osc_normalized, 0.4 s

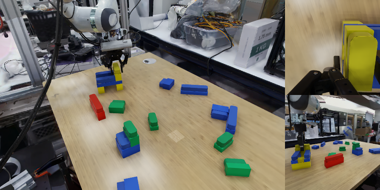R 571 419 90, 0 0 -100, -95 32 0, 47. Camera 222 -383 512, 44 71 -56, 83 -55 -5

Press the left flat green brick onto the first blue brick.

[-0.009, -0.068, 0.248, -0.008, -0.003, -0.001, -0.21]
